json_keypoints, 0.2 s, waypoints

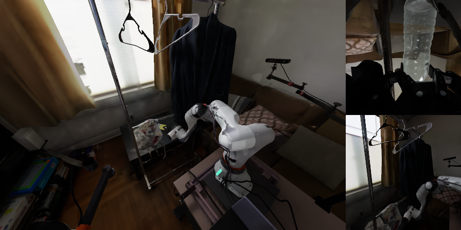R 616 -249 137, 21 -97 -10, 98 21 2, 60. Camera -107 489 1069, 65 -44 -62, -56 -83 0
{"arm": {"points": [590.2, -132.1, 149.2, 576.8, -257.2, 136.3, 654.7, -240.3, 137.8]}}

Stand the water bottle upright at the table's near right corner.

{"arm": {"points": [595.8, -132.7, 145.6, 604.6, -253.3, 133.1, 643.1, -244.0, 133.0]}}
